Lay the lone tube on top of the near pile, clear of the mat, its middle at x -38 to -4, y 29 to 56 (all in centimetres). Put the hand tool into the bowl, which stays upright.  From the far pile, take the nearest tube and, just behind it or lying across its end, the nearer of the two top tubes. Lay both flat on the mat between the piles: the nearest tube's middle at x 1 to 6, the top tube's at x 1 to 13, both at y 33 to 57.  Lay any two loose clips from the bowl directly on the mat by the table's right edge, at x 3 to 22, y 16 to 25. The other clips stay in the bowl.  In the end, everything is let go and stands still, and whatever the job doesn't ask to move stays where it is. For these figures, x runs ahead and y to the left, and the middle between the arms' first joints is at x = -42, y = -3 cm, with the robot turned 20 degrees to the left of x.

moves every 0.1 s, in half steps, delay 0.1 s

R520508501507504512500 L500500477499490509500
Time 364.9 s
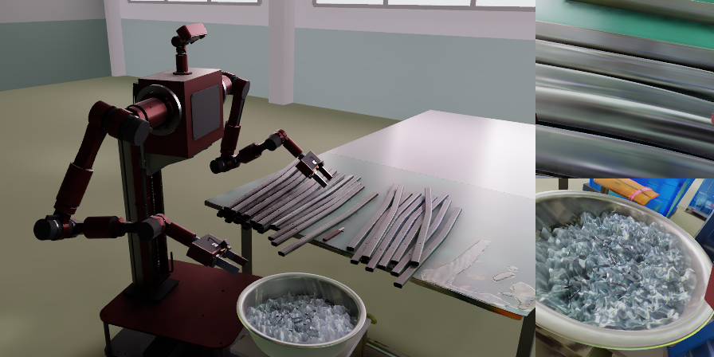C520 R479694593588536469478473406092e342677624 L567696784572564474466499406092e456689827

R540512505513506523500 L497504452496480518500
R562514507518510532500 L500500425492470524500
R573520507523514540500 L499502409492462531500
R580516509526514542500 L500498402493460532500
R582518508527514544500 L500496400493460532500
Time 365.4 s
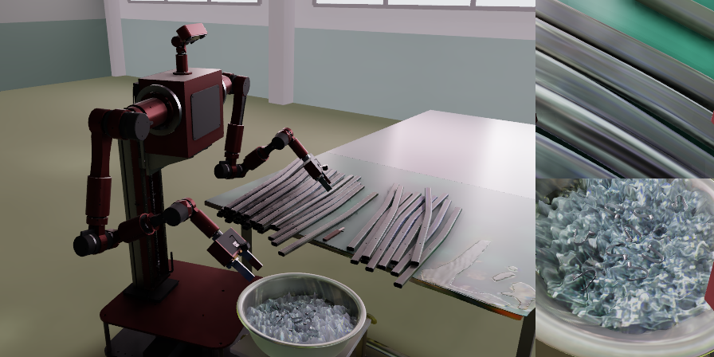C520 R494701595566570472476484404092e376686626 L567696766560580490500488401092e465685795

R582520508525514544500 L500496400491460533500
R579522507524514542500 L500496402491460533500
R571532508524514542484 L499496403493460532500
R567538508525512544484 L499496403493460532500
R560544506524512542475 L501500404491462533500
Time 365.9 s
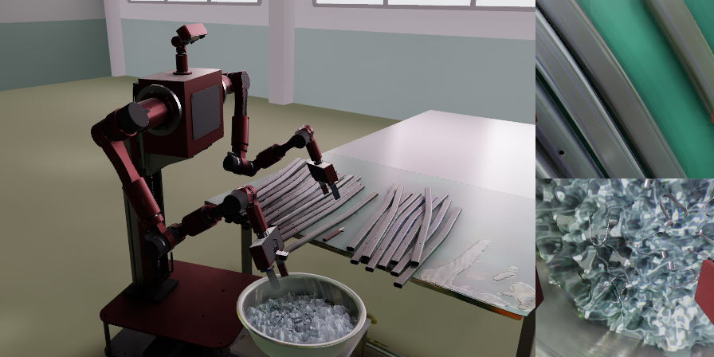C520 R513711597526596487468495405078e426680625 L567696740533594502544486411092e479667761

R553546506523512540478 L499502404491462533500
R542536504518510532484 L499508411493462532473
R531526504513506523488 L501516416492464531473
R515512501506502511500 L503516437494472524478
R504500499 L503512456497480516483
